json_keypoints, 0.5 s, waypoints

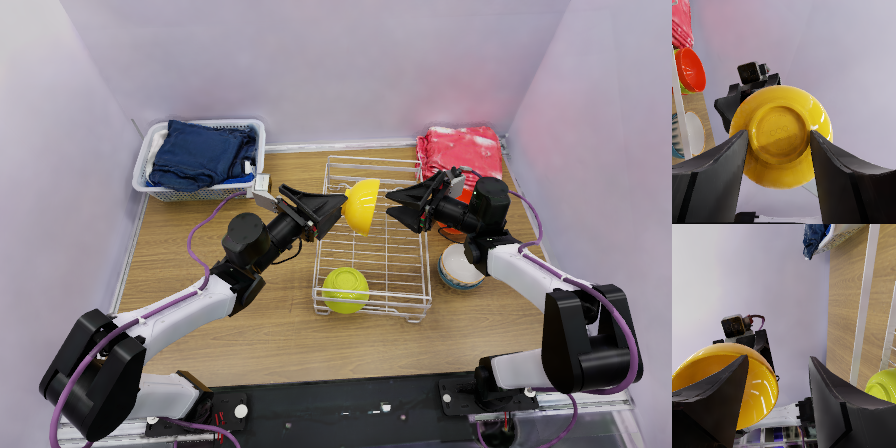R 350 -127 250, 62 78 -10, -3 -10 -99, 50. L 309 -5 307, 69 -72 11, -19 -3 98, 52. Camera -134 25 896, 56 -3 -83, -6 -100 0
{"right": {"points": [275.3, -220.4, 261.7, 350.9, -123.6, 284.9, 349.0, -130.6, 215.7]}, "left": {"points": [226.9, 81.2, 293.6, 302.6, -5.9, 342.4, 316.3, -3.9, 271.9]}}

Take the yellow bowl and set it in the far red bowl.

{"right": {"points": [271.2, -195.6, 259.2, 346.3, -103.9, 298.7, 347.2, -101.1, 228.9]}, "left": {"points": [225.6, 84.4, 302.3, 322.6, 15.8, 325.3, 324.0, 14.3, 294.7]}}
